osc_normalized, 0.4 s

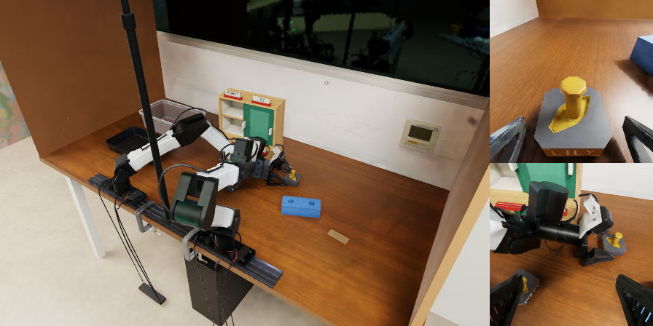R 280 -176 163, 84 23 -50, 26 -96 1, 92. L 454 -234 21, 21 -93 -29, -98 -22 -1, 92. Camera -598 -742 901, 67 47 -57, 57 -82 -1

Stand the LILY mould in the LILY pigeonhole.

[0.000, 0.000, 0.000, 0.000, 0.000, 0.000, -1.00, -0.001, -0.007, -0.001, 0.004, 0.000, 0.007, -0.12]
